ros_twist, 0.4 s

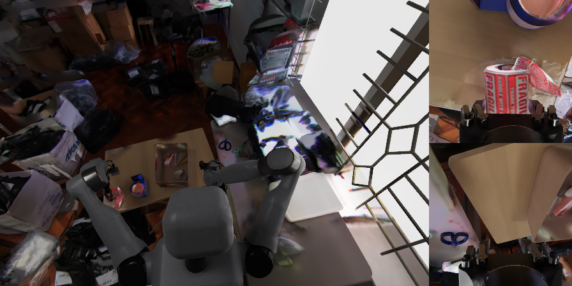R 566 -57 189, 75 10 -65, -1 99 14, 51. L 476 561 33, -8 16 -98, -91 -42 1, 69. Camera -124 -65 1223, 62 -4 -78, -9 -100 -2

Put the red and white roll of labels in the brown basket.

right_twist: {linear: {x: 0.000, y: 0.000, z: 0.000}, angular: {x: 0.00, y: 0.00, z: 0.00}}
right_gripper: {position: 0.050}
left_twist: {linear: {x: 0.034, y: -0.084, z: 0.115}, angular: {x: 0.00, y: 0.01, z: 0.00}}
left_gripper: {position: 0.029}
